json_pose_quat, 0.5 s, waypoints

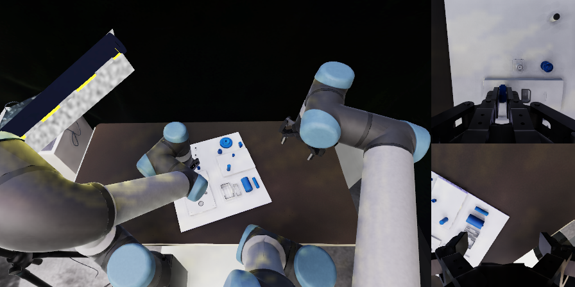R 329 -238 309, -1 3 -100, -65 -76 -1, 85. L 372 149 58, 0 0 -100, 32 -95 0, 9. Camera -87 9 934, 57 2 -82, 1 -100 -1
{"right": {"position": [0.329, -0.238, 0.309], "rotation": [0.010, -0.938, 0.345, 0.011], "gripper": 0.085}, "left": {"position": [0.372, 0.149, 0.058], "rotation": [0.001, -0.987, -0.162, -0.003], "gripper": 0.009}}

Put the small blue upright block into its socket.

{"left": {"position": [0.360, 0.147, 0.055], "rotation": [0.001, -0.987, -0.164, -0.002], "gripper": 0.000}}
